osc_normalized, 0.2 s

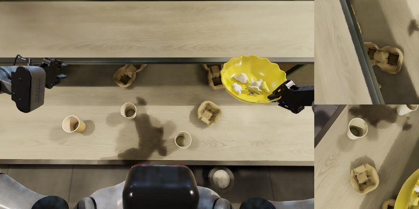R 306 -343 392, 27 24 -93, 79 50 36, 6. L 399 300 375, 55 -22 -81, -75 30 -59, 31. Camera 143 -10 858, 29 1 -96, 1 -100 -1

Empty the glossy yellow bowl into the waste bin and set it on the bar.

[-0.076, -0.224, -0.241, 0.026, -0.014, 0.098, 1.00, 0.000, 0.000, 0.000, 0.000, 0.000, 0.000, 0.01]
